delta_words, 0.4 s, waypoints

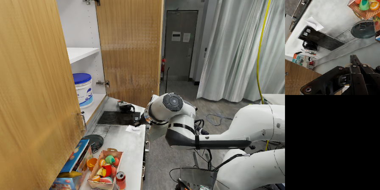R -13 474 631, -34 71 61, -84 7 -54, 0. Camera 1000, 0 43 90, 100 0 0

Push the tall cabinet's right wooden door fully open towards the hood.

R right 19 up 32 away 134 tipaway 12 cw 17 tipleft 9
